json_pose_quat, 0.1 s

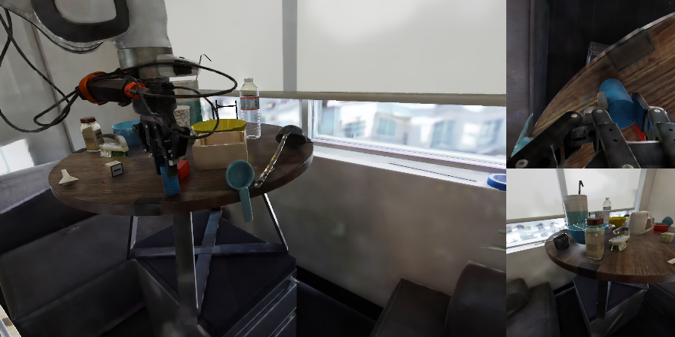R 365 -181 55, 0 0 -100, -3 100 0, 30. Camera 70 -610 241, 75 55 -37, 58 -81 -5
{"arm": {"position": [0.365, -0.181, 0.055], "rotation": [0.000, -0.013, 1.000, -0.001], "gripper": 0.030}}

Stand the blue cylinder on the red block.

{"arm": {"position": [0.362, -0.178, 0.100], "rotation": [-0.001, -0.013, 1.000, 0.001], "gripper": 0.000}}
